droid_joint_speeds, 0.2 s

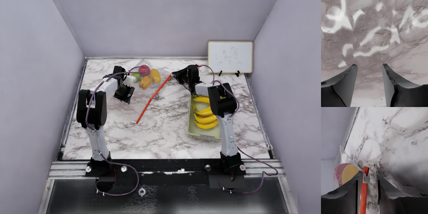R joints 17 138 89 25 -6 69, 593 -76 37, 84 35 -41, -25 -43 -87, 24. L joints -8 115 80 -37 9 17, 404 242 21, 28 -18 -94, -45 -89 4, 41. Camera -163 41 951, 49 -1 -87, -1 -100 1

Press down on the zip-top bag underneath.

[-0.01, -0.04, -0.01, -0.03, -0.05, -0.01, 0.68, 0.00, 0.00, 0.00, 0.00, 0.00, 0.00, 0.55]
